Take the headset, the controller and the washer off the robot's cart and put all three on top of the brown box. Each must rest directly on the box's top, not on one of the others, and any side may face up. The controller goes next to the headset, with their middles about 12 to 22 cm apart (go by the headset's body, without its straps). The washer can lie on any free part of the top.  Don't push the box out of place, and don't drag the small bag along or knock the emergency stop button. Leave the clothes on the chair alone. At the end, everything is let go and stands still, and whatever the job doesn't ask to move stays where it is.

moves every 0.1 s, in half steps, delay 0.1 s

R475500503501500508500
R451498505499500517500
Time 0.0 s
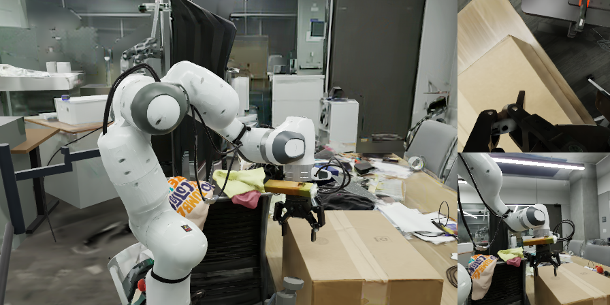C515 R547636522503599483416511553080e453528471

R408496512500500533500
R373492519500498546500
R351486524502498554500
R342480526503498555500
R341478524502498557500
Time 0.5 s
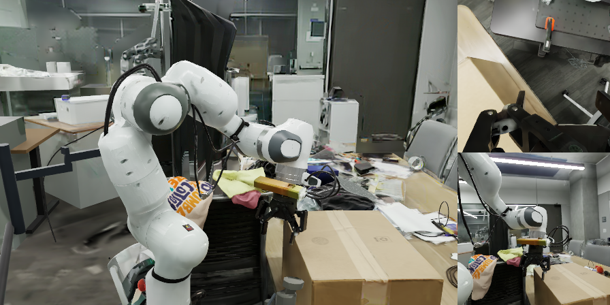C515 R528637524480596481416493553080e453528470

R341478524502498557500
R339480523504498558500
R339484523504498558500
R337488522502498560500
R336490521502498560500
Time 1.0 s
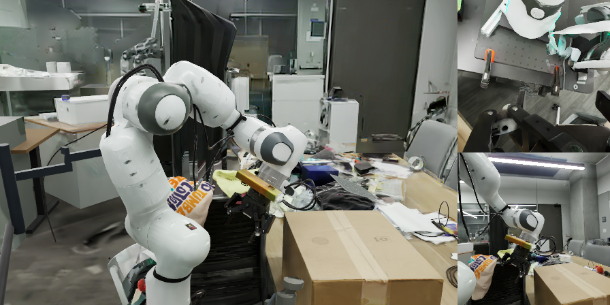C515 R499634528447583481424464553080e454528470

R338496518501498558500
R338500515501498558500
R338512508502498554500
R339520503501500548500
R348532495500500533500
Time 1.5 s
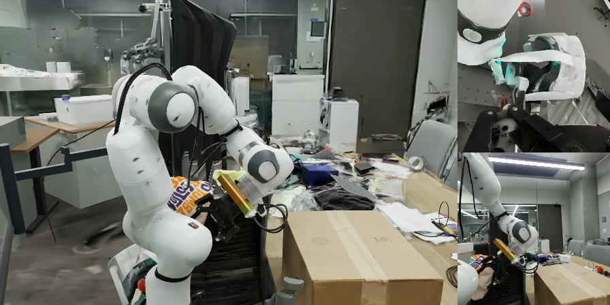C515 R472634531424562481439441553080e457528471

R358540488500500520500
R390540489504500508500
R417536490
R449520494506502499500
R473508499507504498500
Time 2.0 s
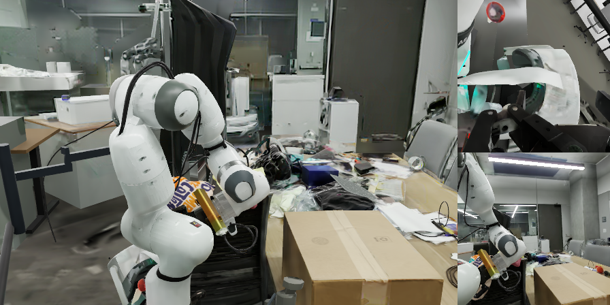C515 R448642529416549478448434554080e457528472

R488502503507504498500
R492500507507504498500
R492500507507504498500
R492500507506504499500
R493500502
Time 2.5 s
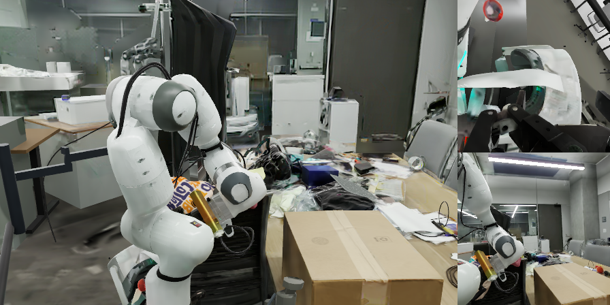C515 R446643529416550479448434553080e455528471

R494500501
hold
hold
hold
hold
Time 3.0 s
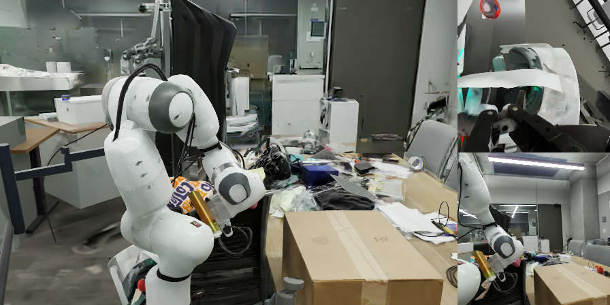C515 R445642529416551482448433553080e454528469

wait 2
R486510499
R471516498
R456524494
R449528491
R451528488
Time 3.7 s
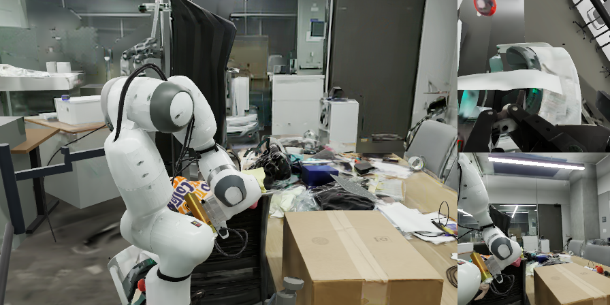C515 R442644529416550482448432553080e454528469

R457526487
R461522488
R464520491
R466520492
R467518490
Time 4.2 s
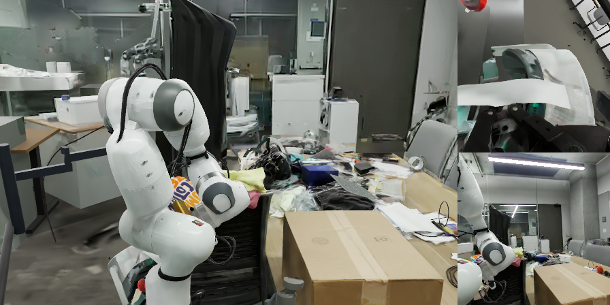C515 R433649527415550481448433553080e453528469

R478512493
R486506495
R494502498498500499460
R497500500500500500460
R500500500498500499460
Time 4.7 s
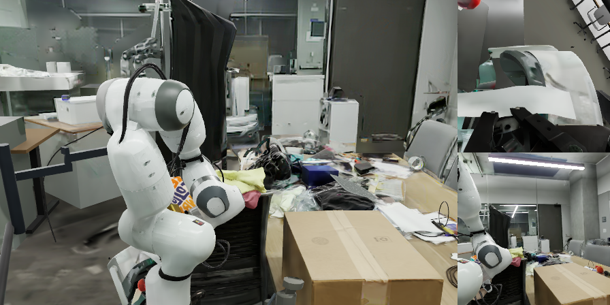C515 R430651527415550481449432553074e453528468

R501498496498498499460
R501498496498498499460
R501498496498498499460
R501498496
R501498496
R501498496
R501498496
R502478497
R502460497
R504434501
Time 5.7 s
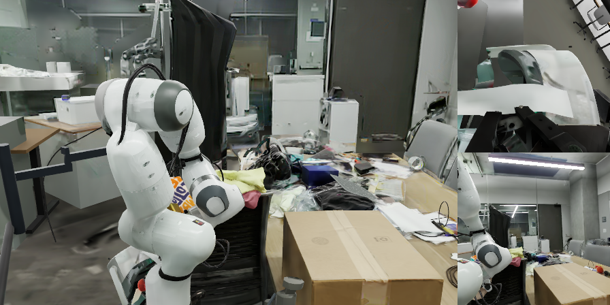C515 R430651527416550481448433552071e452529467

R506410505
R515390514e449526426
R523378523e451526435
R523402520
R517432513
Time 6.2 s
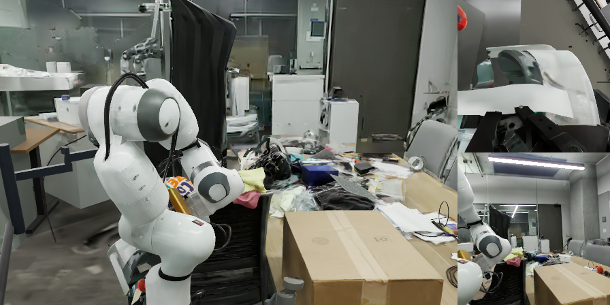C515 R431639528417552480446433552071e447532457

R511458506
R506470502496502505490
R506474502495502506490
R506478505
R506482505
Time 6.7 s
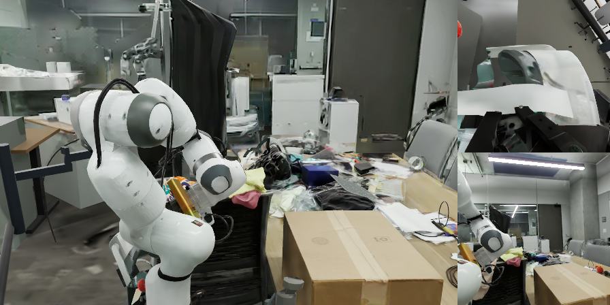C515 R432634529416551481447433553071e444533454

R504490505
R502496504
hold
hold
hold
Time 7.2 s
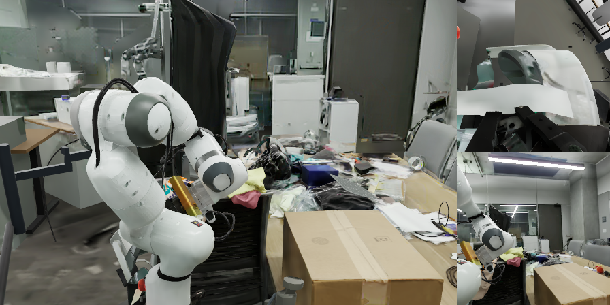C515 R433632529416551481448433553071e443533455

hold
hold
hold
hold
hold
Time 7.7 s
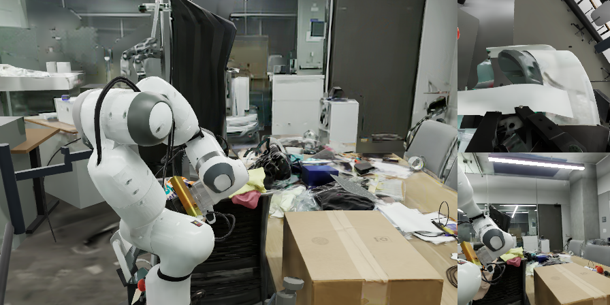C515 R433632529415550481449433554071e444533455

hold
R518490506498504499490
R536478512494510498490
R571458526488520499490
R598440537481530498490
R622430545477538500490
R631426549474540501490
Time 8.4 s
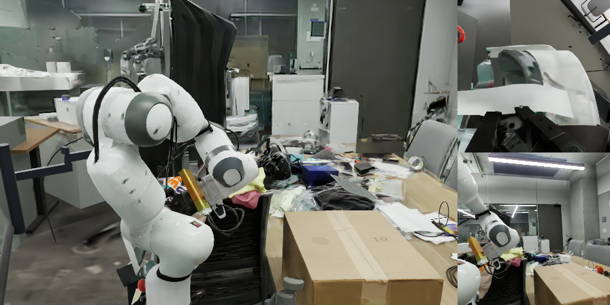C515 R440628532415551485451436559071e445532456

R636428549472542501490
R638434550470540503490
R641442549470540503490
R644448549469540504490
R646456549469540504490
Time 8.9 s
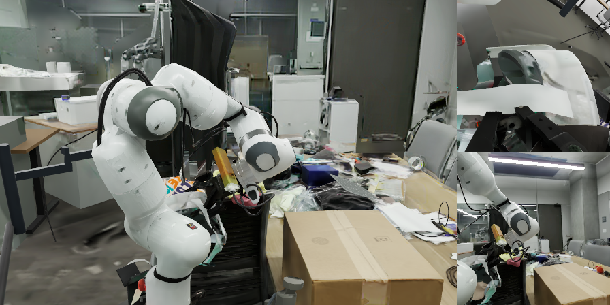C515 R467614541414551503471448580071e451529465

R649462548469538504490
R649470548470538503490
R650476547470538503490
R652482548472538504490
R652484548472538504490
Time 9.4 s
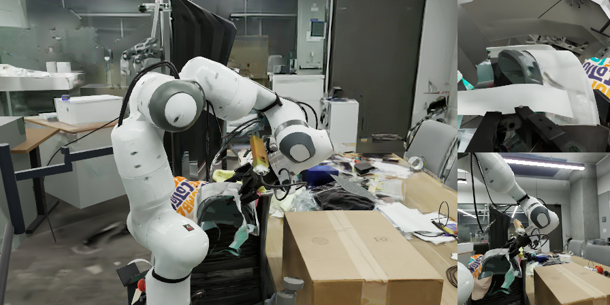C515 R495609548417553516494462592071e463528476

R652486551474538505490
R653486554474538505490
R652484558476540505490
R654484559478540506490
R652482561478542506490
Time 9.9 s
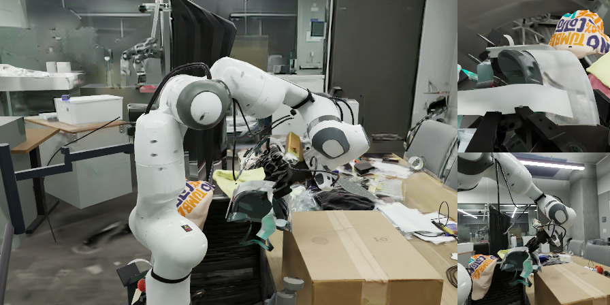C515 R524609554423558526517479596071e477530487

R655482560478542506490
R655482560479540504490
R655482560479540504490
R657486562480538503490
R657490562482536504490
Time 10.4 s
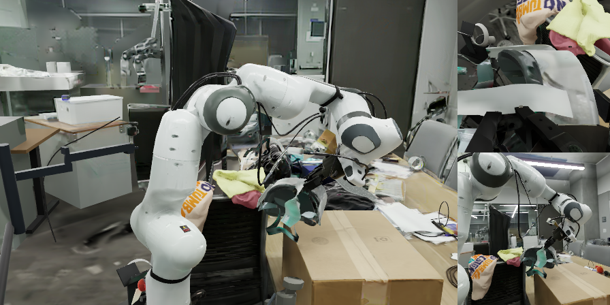C515 R549609560430563535539492592071e491535495

R651502562482536504490
R646514563482536504490
R621532559486528505490
R602546558495518504490
R579558555500510503490
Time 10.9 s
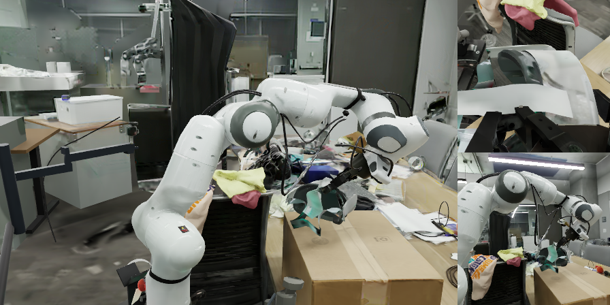C515 R577613568439569540559505581071e507547504

R564564551503508502490
R547550544505506504490
R534536538506506502490
R525520534507506500490
R518512529508506499490
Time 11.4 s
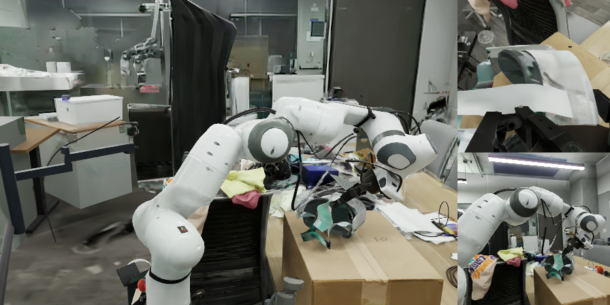C515 R585627572438569538559509580071e517558509

R514506528511506498490
R512506527511506498490
R511500526511506498490
R511498526511506498490
R511498526511506498490
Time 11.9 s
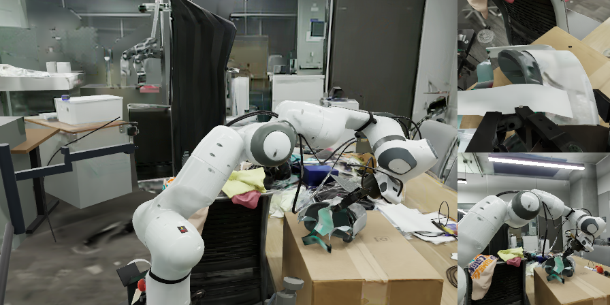C515 R586631572438569538560510580071e518560510

R509496524511506498490
R509496524511506498490
R508496526511506498490
R506496522510504497490
R503498515507502498490
R498498506
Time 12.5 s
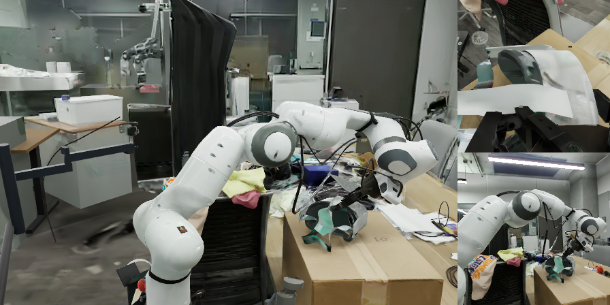C515 R587630575440568542561506579071e518560509

R496498502
R496498499
R494496498
R494496498
R494496498
R494496498
R494496498
R497496498
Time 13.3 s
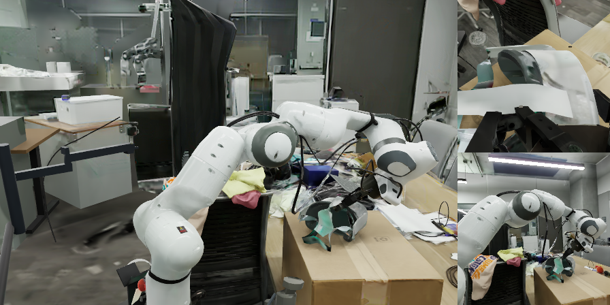C515 R587631576440568543562505579071e519560509

R497496498
R498496499
hold
hold
hold
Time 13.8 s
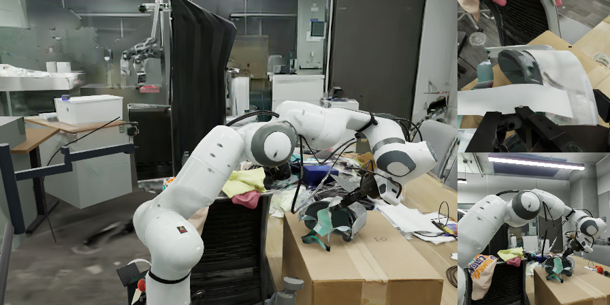C515 R587631576440567543562505579071e518560509

R500498500500500500514
R500498500500500500509
R500500500499500502509
hold
R500510497
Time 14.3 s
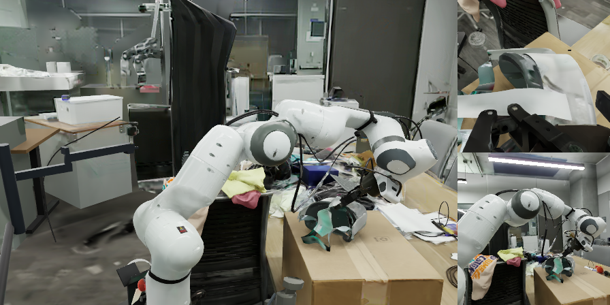C515 R587629576440568543562504579080e518559509

R500514497
R500514497
R501512498
R503510500
R503506500
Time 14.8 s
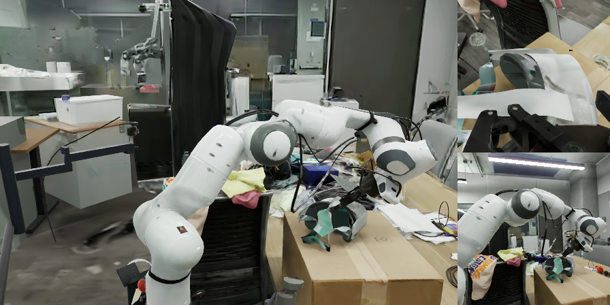C515 R586629576440567543562505579080e518559509

R504502501
R506476499
R506454499
R506430499
R506416499
